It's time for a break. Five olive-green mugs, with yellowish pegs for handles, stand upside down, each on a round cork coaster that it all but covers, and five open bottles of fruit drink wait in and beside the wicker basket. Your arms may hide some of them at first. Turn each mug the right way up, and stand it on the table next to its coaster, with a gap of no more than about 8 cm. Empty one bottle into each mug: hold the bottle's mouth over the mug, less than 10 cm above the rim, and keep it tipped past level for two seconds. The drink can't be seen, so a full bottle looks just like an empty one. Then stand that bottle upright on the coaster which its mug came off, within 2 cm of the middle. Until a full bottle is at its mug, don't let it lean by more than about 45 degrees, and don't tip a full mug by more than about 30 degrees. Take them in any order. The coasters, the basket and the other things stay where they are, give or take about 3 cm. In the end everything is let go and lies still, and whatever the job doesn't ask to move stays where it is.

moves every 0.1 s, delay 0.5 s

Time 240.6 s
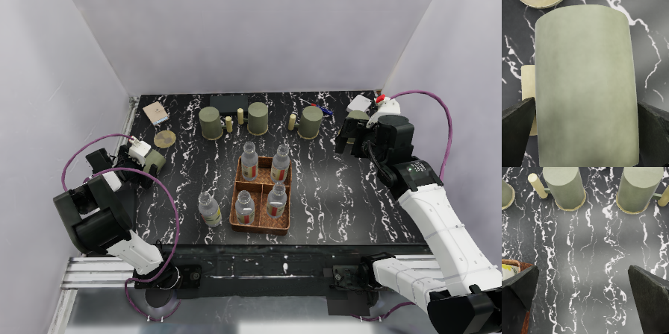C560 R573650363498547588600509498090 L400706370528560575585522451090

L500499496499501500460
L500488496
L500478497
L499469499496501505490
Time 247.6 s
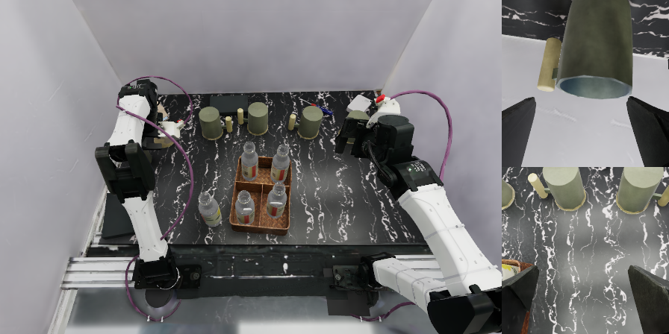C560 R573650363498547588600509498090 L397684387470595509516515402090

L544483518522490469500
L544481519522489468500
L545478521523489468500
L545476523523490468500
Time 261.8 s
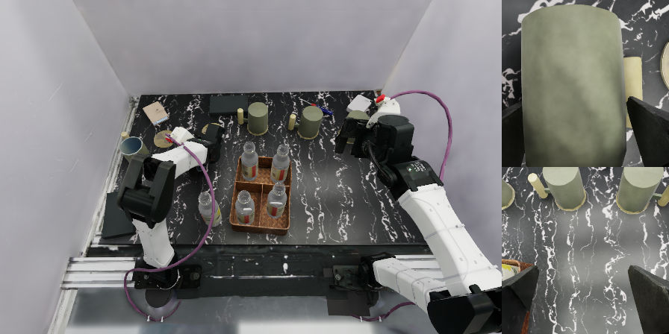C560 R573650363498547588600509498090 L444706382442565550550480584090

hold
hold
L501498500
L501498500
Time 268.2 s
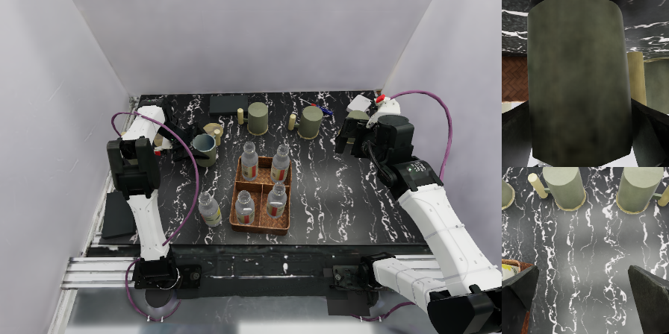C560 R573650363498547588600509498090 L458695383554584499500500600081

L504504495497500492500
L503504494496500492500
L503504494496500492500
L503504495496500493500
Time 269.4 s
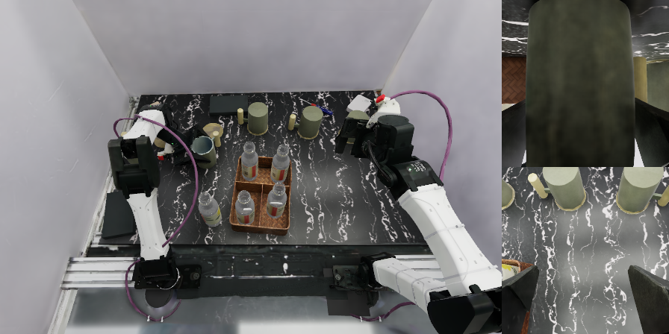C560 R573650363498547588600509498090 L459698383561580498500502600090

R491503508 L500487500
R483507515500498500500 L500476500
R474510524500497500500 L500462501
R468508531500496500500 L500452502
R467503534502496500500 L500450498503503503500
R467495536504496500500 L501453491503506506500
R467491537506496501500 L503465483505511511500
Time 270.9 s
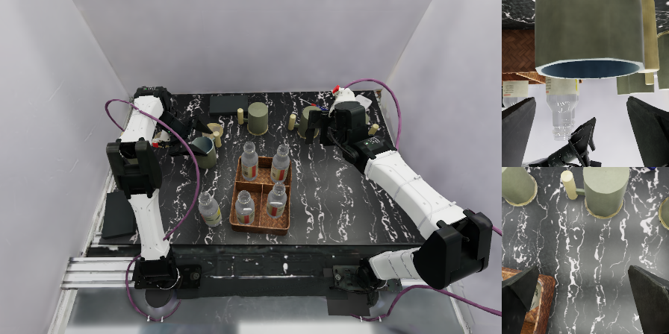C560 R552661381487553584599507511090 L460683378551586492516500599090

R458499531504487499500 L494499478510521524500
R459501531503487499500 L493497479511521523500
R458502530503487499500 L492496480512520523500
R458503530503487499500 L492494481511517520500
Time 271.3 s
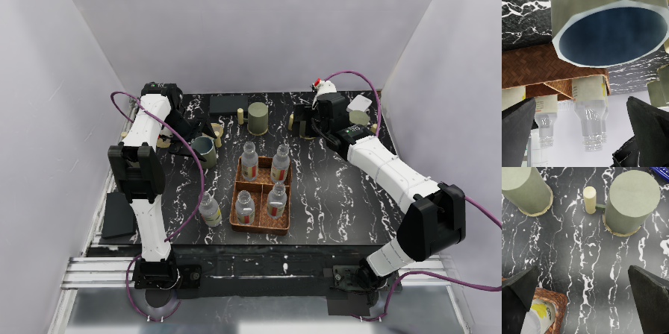C560 R541664391482553583598505518090 L462681371534593491535496594090

R459506528503487499500 L492493483511515518500
R460509527503488498500 L491493492510510514500
R464510525503489498500 L491494498509506510500
R472506519503491499500 L491495504508503508500
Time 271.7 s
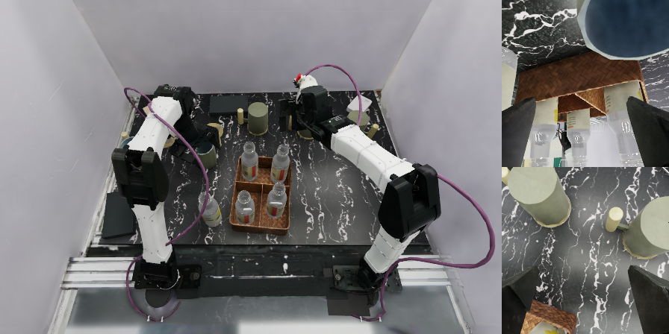C560 R531667400475553581596504527090 L463682363517598489554500584090

R477505516502492499500 L492495505507502506500
R481503514502493500500 L493494505507501506500
R481500515503494500500 L494494504507501505500
R483504511502494500500 L494494504506501505500
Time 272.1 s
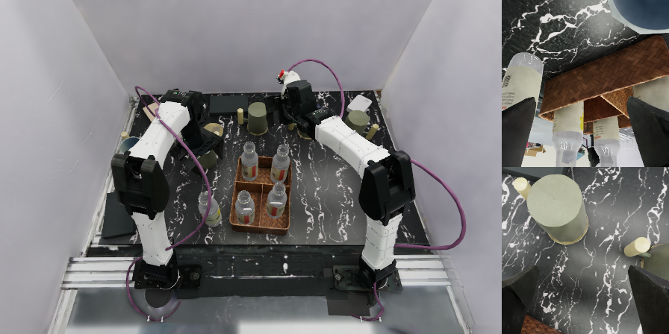C560 R520672408468553579593502536090 L463682357506599491564503577090

R486504507501495499500 L497495502504501503500
R488503506501496499500 L498498502502501502500
R488501506502496500500
R489501506502496500500
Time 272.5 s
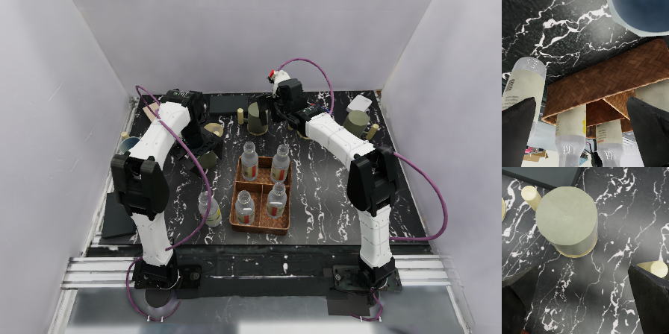C560 R515674413465552578591501541090 L462682358503600494564503577090

R489503506501496500500
R489503507502496500500
R490500506502497500500
R491498504502497500500
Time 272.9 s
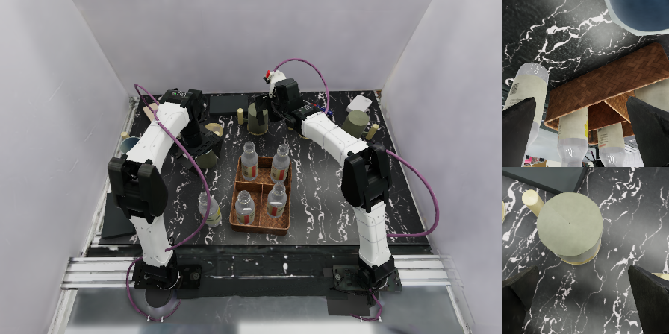C560 R513677415464553577591501542090 L461680358500600498565502576090

R491494503502497501500
R492493503502497501500
R492494502502497500500
R493495502502497500500
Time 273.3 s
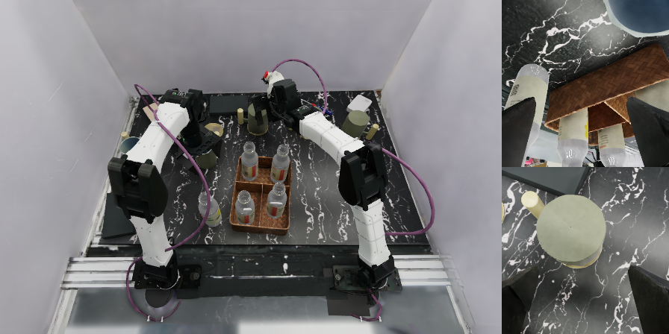C560 R512680417463554576590501543090 L461680359499600498565502576090

R494497501
R496499500
R498501500
hold
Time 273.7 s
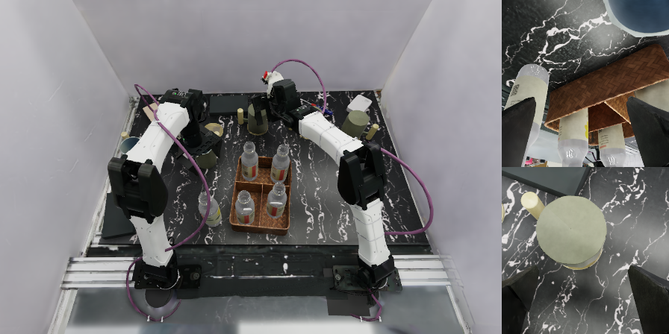C560 R512679417463553576590501543090 L461680359499600498565502576090

hold
hold
hold
hold
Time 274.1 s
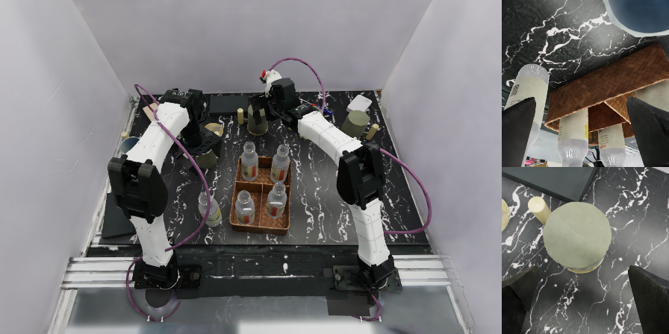C560 R510678417461552576589500546090 L461680359499600498565502576090

hold
hold
hold
hold
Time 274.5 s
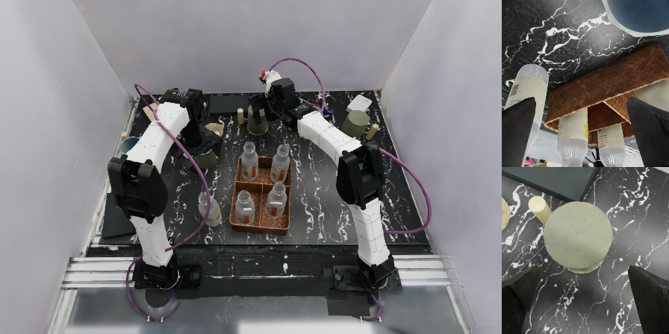C560 R510678417461552576589500546090 L461680359500600498565502576090

hold
R495506504
R490513509
R486520514
R486524516
R489521514
R492515512
R494507511
R495503510
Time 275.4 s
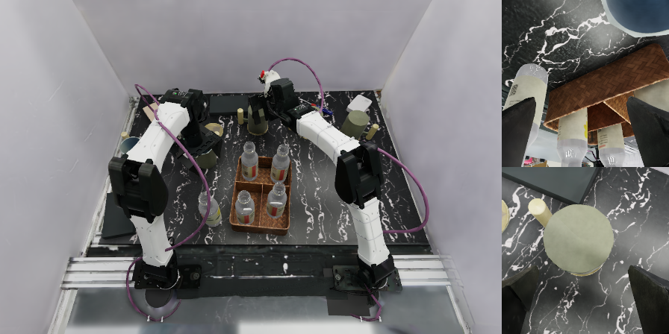C560 R508681420460552576589500546090 L461681359500600498565502576090

R496503509
R497504506
R498506505
R498506505
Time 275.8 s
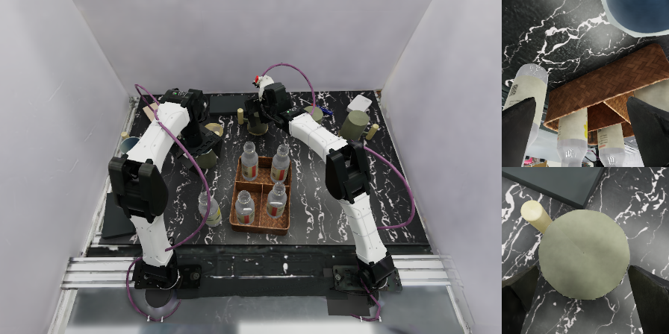C560 R505689423460553575588500547090 L461681359500600498565502576090

R497506506
R498506505
R499505503
R500503501
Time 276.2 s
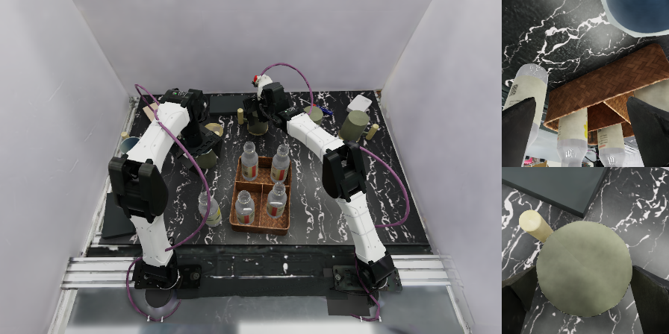C560 R504690425460552575588500547090 L461681359500600498565502576090

hold
hold
hold
R501502499
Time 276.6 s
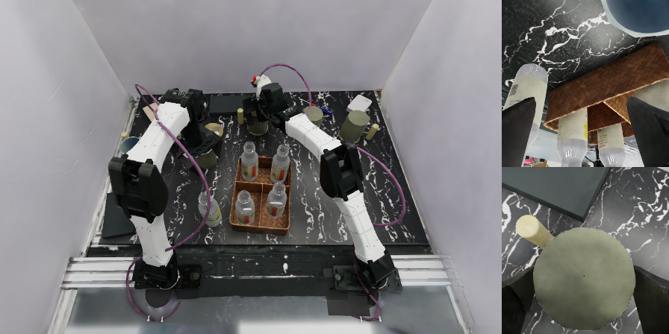C560 R503691427460552576588500547090 L461681359500600498565502576090

R501503499
R501503499
R501503499
R501503499
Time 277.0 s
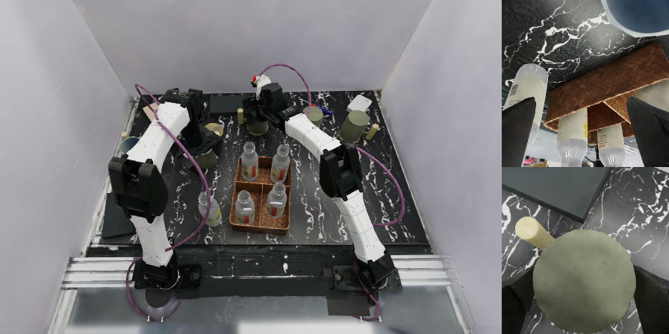C560 R503691427460551576588500547090 L461681359500600498565502576090

hold
hold
hold
R500500500500501500460
R501500500500501500460
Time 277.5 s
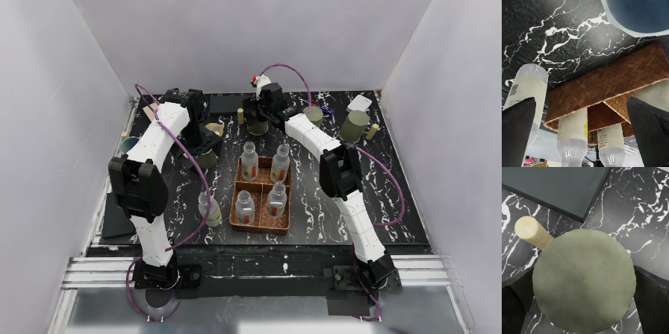C560 R503691427460552576588500547090 L461681359500600498565502576090

R501500500500501500460
R501500500500500500460
R500500500500500500460
R500500500500500500460
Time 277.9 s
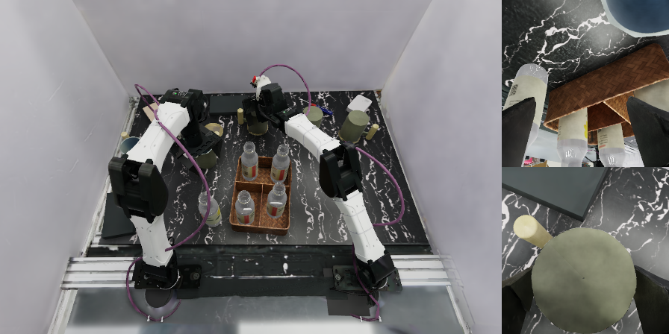C560 R503691427461552576589500546081 L461681359500600498565502576090

R500489500
R500478500
R500463500
R500450501501500502490
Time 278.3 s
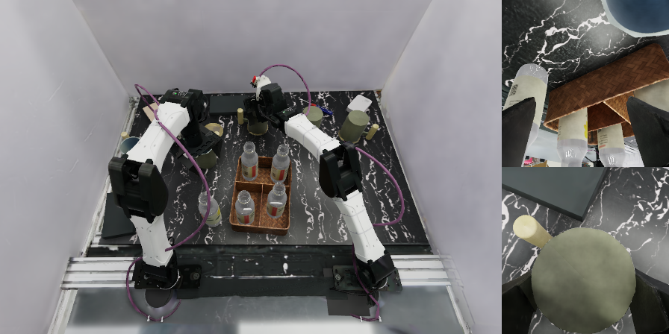C560 R503691427461552576589500546079 L461681359500600498565502576090

R507447494498506507490
R516453486493511512490
R526467477488515515490
R532464470487517517490
R537452471490519520490
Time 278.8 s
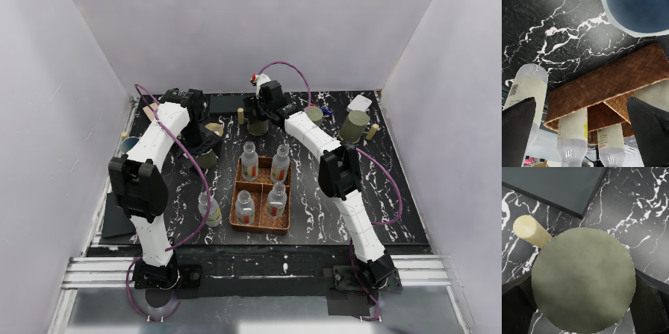C560 R503687427462554575589500546079 L461681359500600498565502576090

R538441476493521522490
R538441478495521524490
R536449477494521523490
R534461474492520523490
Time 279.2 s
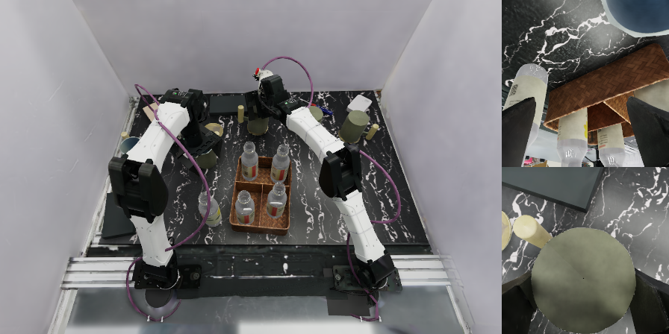C560 R506687420465563570593512535079 L461681359500600498565502576090

R532466475492519523490
R532471474491519523490
R533471473491518523490
R533471474491518523490
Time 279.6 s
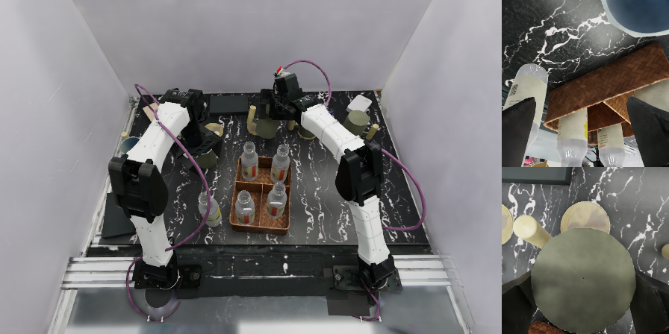C560 R518679413471566569595529512079 L461681359500600498565502576090

R532472473491518523490
R531475473490518523490
R531479473490518522490
R530483473489518522490
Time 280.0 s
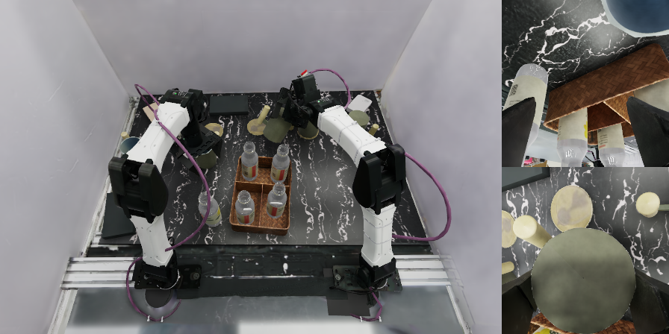C560 R529678406474571566589544488079 L461681359500600498565502576090

R531485473489518522490
R530487473489518522490
R530488473489518522490
R529489474489517522490
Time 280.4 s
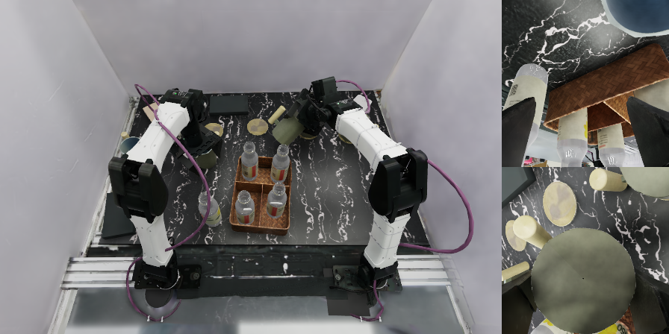C560 R540676400475574563576555465079 L461681359500600498565502576090

R528491474489517522490
R527494475489517522490
R526497475488517522490
R524499476488517522490
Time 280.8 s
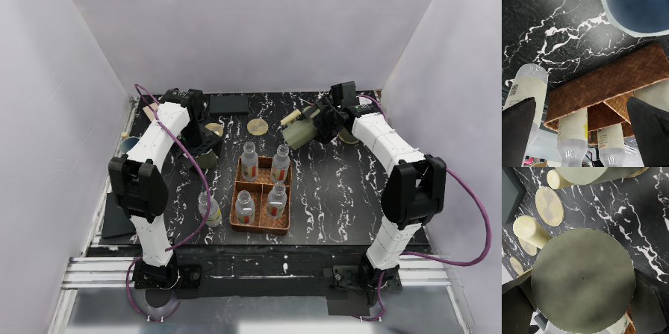C560 R551677394476578558557560443079 L461681359500600498565502576090

R524500477488517522490
R523503478488517522490
R522504479488517522490
R521509480488517522490
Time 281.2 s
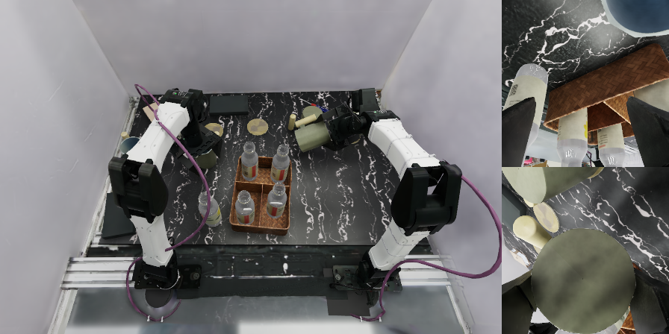C560 R562679388474581552534559426079 L461681359500600498565502576090

R519513481488516522490
R516521483488515521490
R513526486489514520490
R505522490492509516490
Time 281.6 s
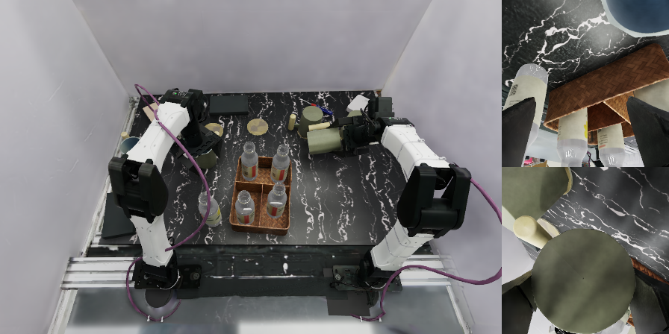C560 R573685384471584547509551414079 L461681359500600498565502576090

R500524494495506514490
R497520496498503511490
R496518498500502510490
R496513497500502509490
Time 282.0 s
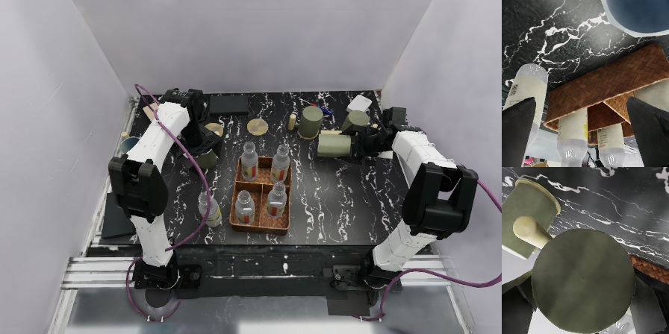C560 R581690380468584543486540410079 L461681359500600498565502576090

R496511497501501508490
R495508497502500507490
R495508496502499506490
R495509496501499506490
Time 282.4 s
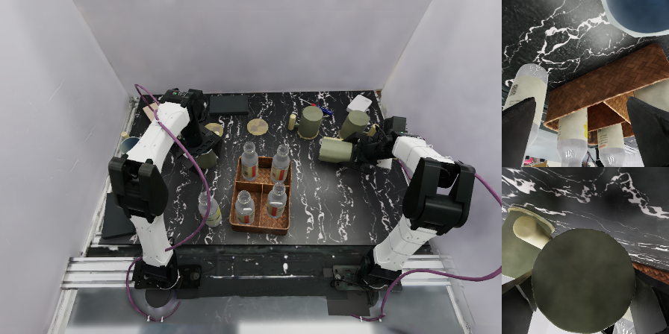C560 R582699379465585540478533408079 L461681359500600498565502576090

R495508495500499506490
R495508495500499506490
R495508494501499506490
R495509494501499506490
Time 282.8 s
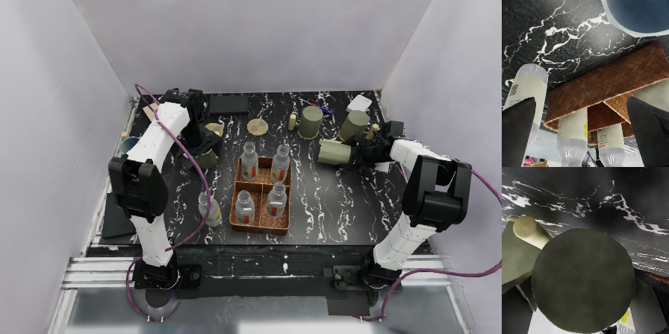C560 R582702380465584540476534409079 L461681359500600498565502576090

R495506493500499506514
R495505493500499506512
R496505492499499505512
R496505491498499505500
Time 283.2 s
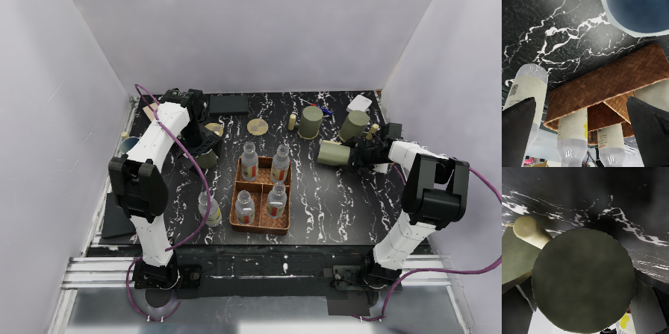C560 R583705380465584541476534409079 L461681359500600498565502576090

R496506490497499505500
R496506489497499505500
R496506490497499504500
R497505492498499503500
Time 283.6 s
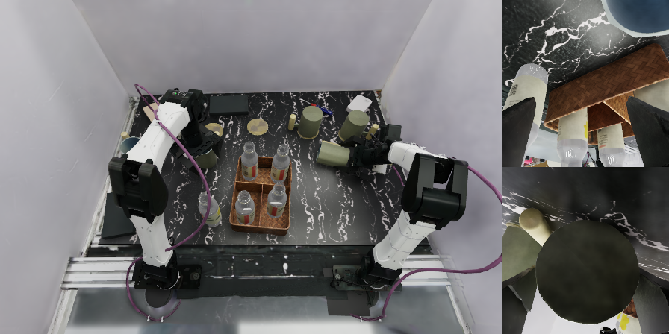C560 R582705381463583543475536410090 L461681359500600498565502576090

R498502496
R499501498
hold
hold
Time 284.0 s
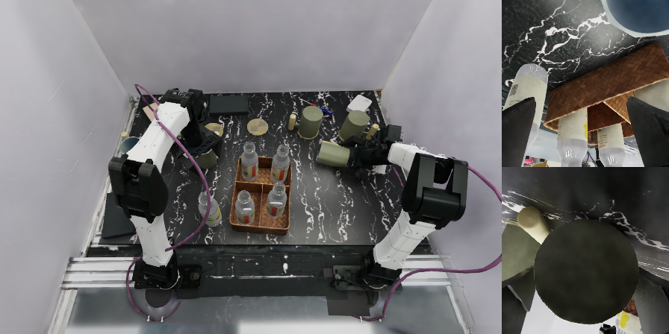C560 R582706379461582542475534409090 L461681359500600498565502576090

hold
R503487496
R506472493
R509459490
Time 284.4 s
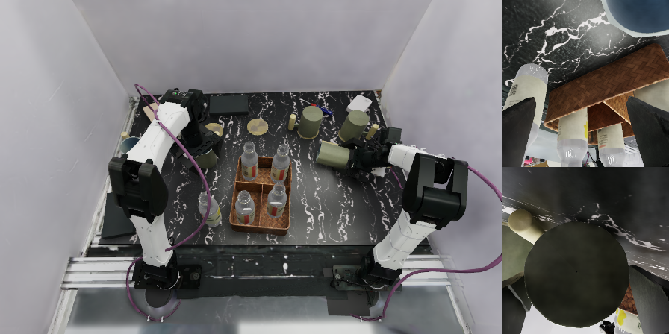C560 R581706379459582541474533409090 L461681359500600498565502576090

R511445489
R510438494504494496500
R507438496506488494500
R502450496507481492500
R498463493506476490500
R495473491505473489500
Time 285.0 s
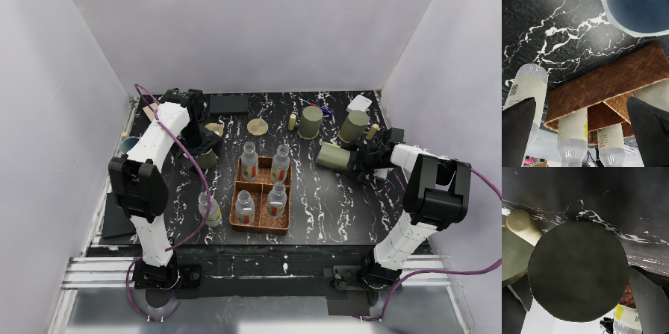C560 R583703375458583537473528408090 L461681359500600498565502576090

R494479493505472488500
R493486495504471488500
R493491494504470487500
R493492495504470486500
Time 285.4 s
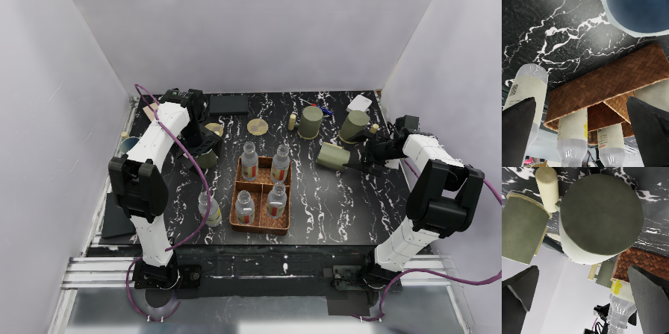C560 R585689375458583537486534407090 L461681359500600498565502576090

R494491495504470486500
R496491496505470486500
R496492496505470485500
R497493495504470485500
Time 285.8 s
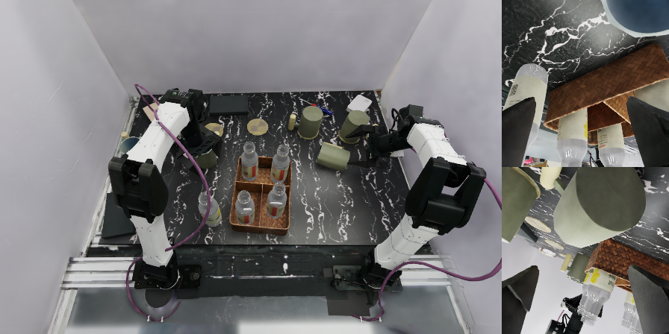C560 R584685375457585530512539409090 L461681359500600498565502576090

R497493496504470485500
R497493497504470485500
R498494496504470485500
R498494496504470485500
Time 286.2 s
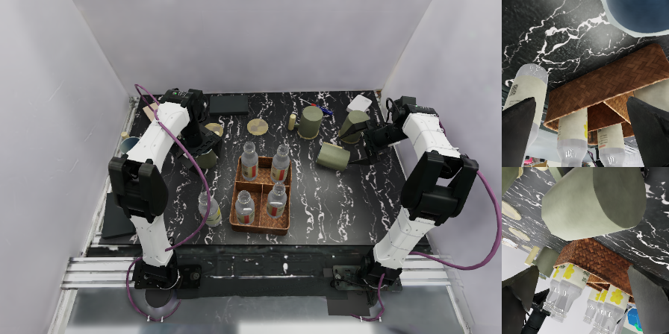C560 R581684375458588523539541417090 L461681359500600498565502576090

R499494496504470485500
R500494497504470485500
R500494497504470485500
R500494498504469486500
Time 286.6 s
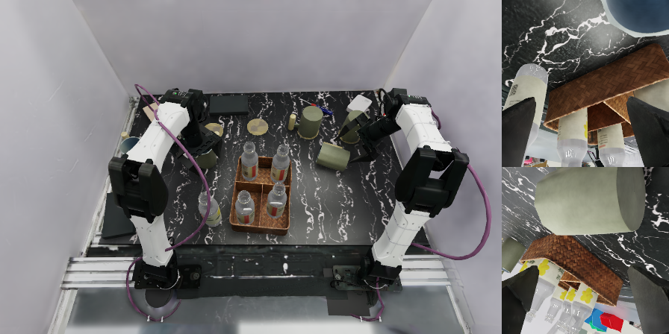C560 R579683375462591515564538433090 L461681359500600498565502576090

R500494498504469486500
R500493498504469486500
R501494498503470485500
R501493498504470485500
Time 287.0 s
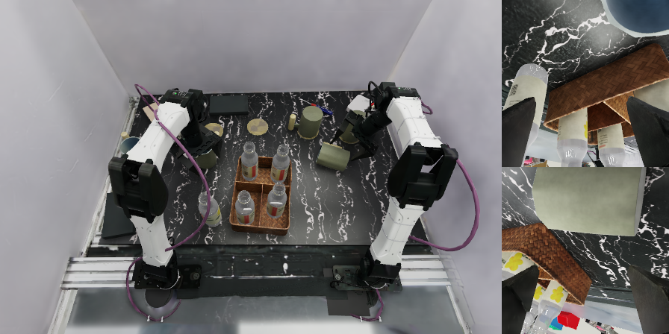C560 R577683375468594509583533455090 L461681359500600498565502576090

R502493499504470485500
R502494499504470485500
R503493501504470485500
R502494502504470485500
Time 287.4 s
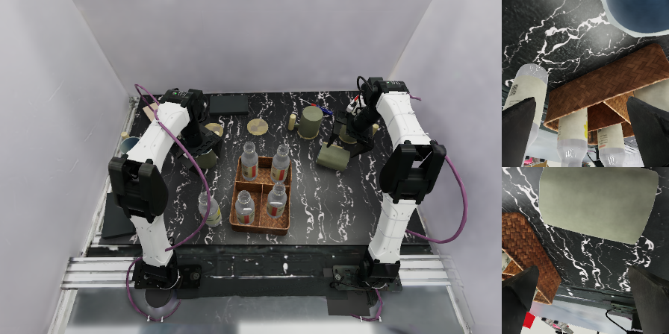C560 R575684376475597504595526481090 L461681359500600498565502576090

R503493502504470485500
R503493503504470485500
R503493503505470485500
R503493505505470486500
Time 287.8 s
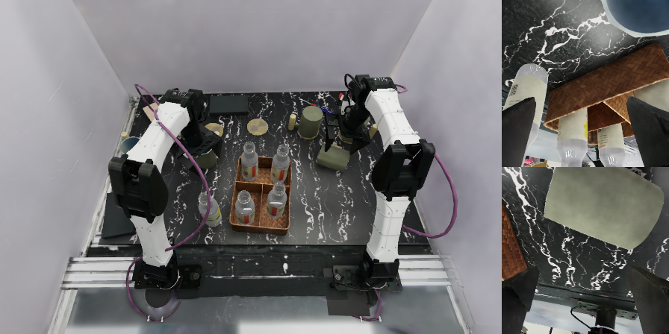C560 R573684376484599502598516508090 L461681359500600498565502576090

R503493505505470486500
R503494505505470486500
R503495506506470485500
R503496506506470485500
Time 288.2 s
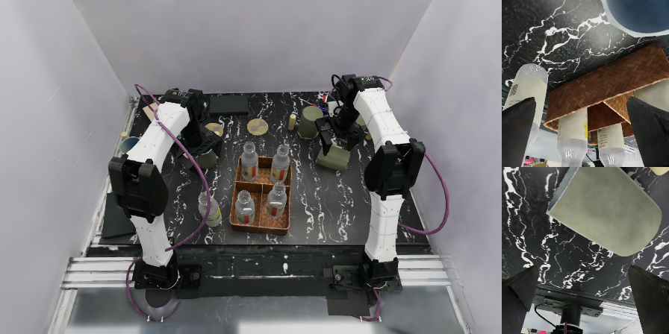C560 R572685376492600500593507535090 L461681359500600498565502576090

R503493507507470486500
R503487510509470487500
R503483511511470487500
R503481512512469487500
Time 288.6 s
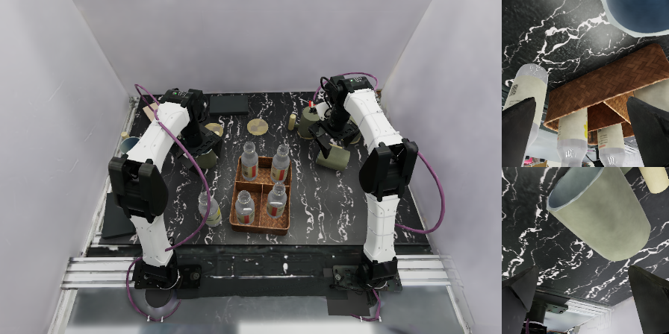C560 R570686376501600501581499559090 L461681359500600498565502576090

R502481512512470488500
R502479513512477491500
R503481513511482492500
R504483513511485493500
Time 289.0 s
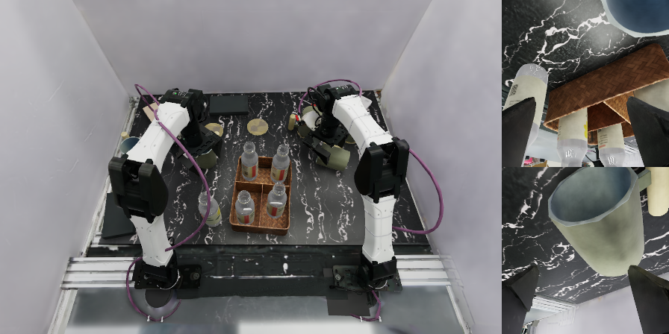C560 R569691376510599501561493579090 L461681359500600498565502576090

R504485511510486493500
R502483509509488494500
R501479509509492495500
R501476508509495496500
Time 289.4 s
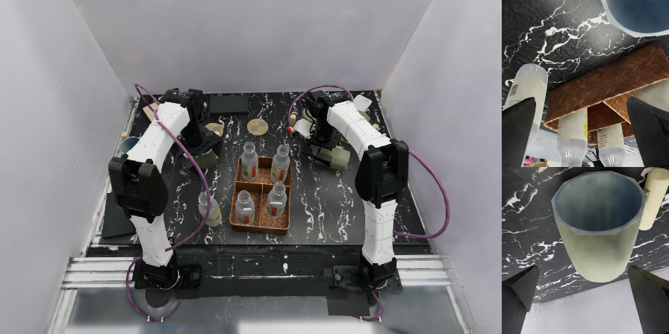C560 R569693377515599507540487591090 L461681359500600498565502576090

R502475507509497497500
R502475505508498497500
R502475504508498497500
R501478503507499497500
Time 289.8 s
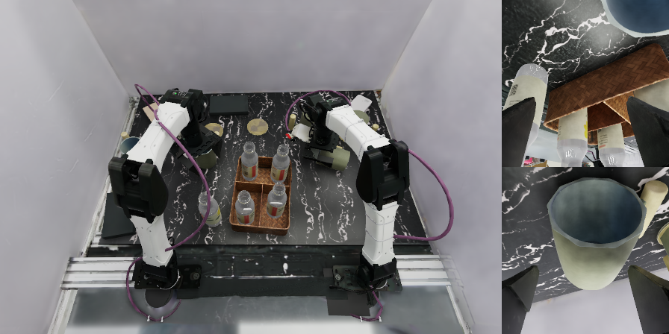C560 R569695378517598510530485594090 L461681359500600498565502576090

R501485502505499498500
R501495501
R501503501
R501505500
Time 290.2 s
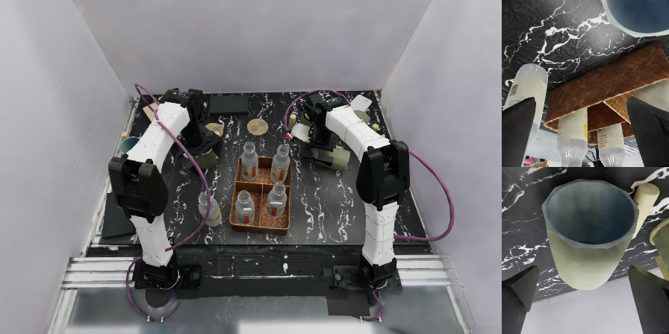C560 R570693379518597514528481594090 L461681359500600498565502576090

R500506500
R500506500
R500506500
R500506500
